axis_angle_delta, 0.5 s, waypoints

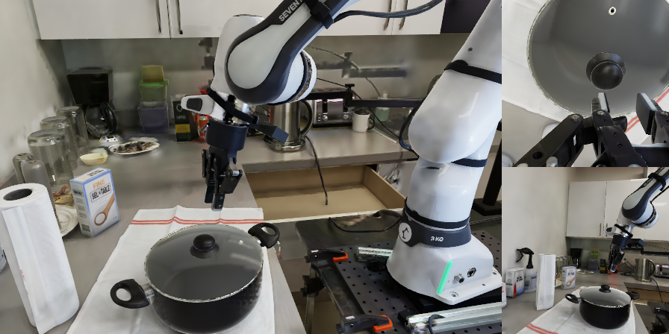R 84 430 451, -8 23 -97, -94 -33 0, 33. Camera -520 463 795, 90 -16 -41, -18 -98 0

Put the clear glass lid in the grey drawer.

position: -0.4 2.3 -8.9; rotation: 0.95 0.33 -0.03 8.6; gripper: 6.8
